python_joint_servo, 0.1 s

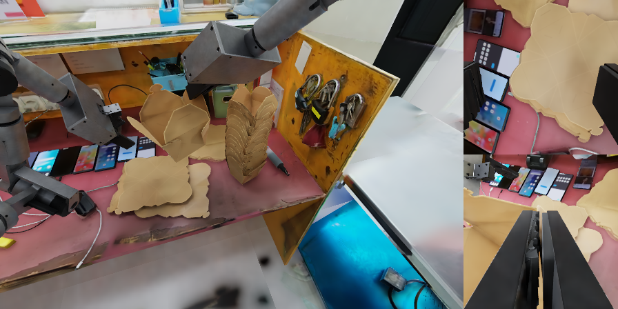R joints 53 68 -15 -78 111 41 50, 556 73 409, 38 65 -65, 65 -69 -31, 2. L joints 14 76 -81 -110 -37 133 3, 608 300 254, 43 -18 -88, -80 -53 -28, 72. Base. Head 0 45. Camera 172 -1 610, 70 0 -71, 0 -100 1
right.servo_j([0.930, 1.181, -0.268, -1.356, 1.929, 0.722, 0.875])
right.gripper.move(0.002)
left.servo_j([0.241, 1.326, -1.416, -1.912, -0.653, 2.317, 0.060])
left.gripper.move(0.072)
base.move(0.000, 0.000, 0.000)
head.move(0.000, 0.786)

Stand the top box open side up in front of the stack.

right.servo_j([0.865, 1.173, -0.255, -1.418, 1.785, 0.757, 1.009])
right.gripper.move(0.001)
